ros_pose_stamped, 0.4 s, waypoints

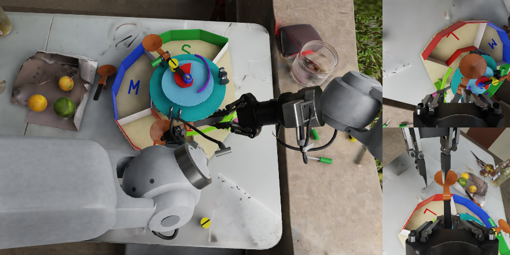R 406 -57 221, 10 79 -60, 85 25 47, 14. L 350 -14 248, 52 -8 -85, 71 60 37, 33. Camera 122 -27 896, 37 1 -93, 4 -100 0
right_pose: {position: {x: 0.4057, y: -0.0575, z: 0.2212}, orientation: {x: -0.456, y: -0.770, z: -0.410, w: 0.179}}
right_gripper: {position: 0.0139}
left_pose: {position: {x: 0.3502, y: -0.0137, z: 0.2484}, orientation: {x: 0.442, y: 0.855, z: 0.084, w: 0.258}}
left_gripper: {position: 0.0335}

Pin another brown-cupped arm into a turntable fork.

right_pose: {position: {x: 0.3906, y: -0.0386, z: 0.2125}, orientation: {x: -0.352, y: -0.880, z: -0.277, w: 0.156}}
right_gripper: {position: 0.0000}
left_pose: {position: {x: 0.3501, y: -0.0135, z: 0.2482}, orientation: {x: 0.442, y: 0.855, z: 0.085, w: 0.258}}
left_gripper: {position: 0.0330}
